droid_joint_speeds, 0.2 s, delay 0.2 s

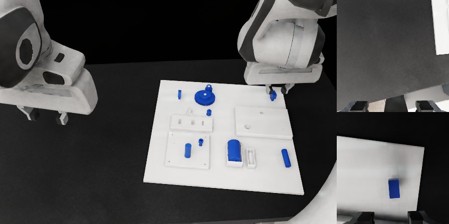R joints 1 33 -12 -118 13 150 27, 575 -368 65, 0 -1 -100, -4 -100 1, 30. L joints -4 -31 -6 -163 -4 132 53, 332 191 257, 0 0 -100, -26 -97 0, 43. Camera -121 3 710, 70 -6 -71, -8 -100 0

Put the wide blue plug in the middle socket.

[-0.07, 0.10, 0.06, 0.10, 0.01, -0.01, -0.08, 0.63, 0.00, 0.00, 0.00, 0.00, 0.00, 0.00, 0.00, 0.45]
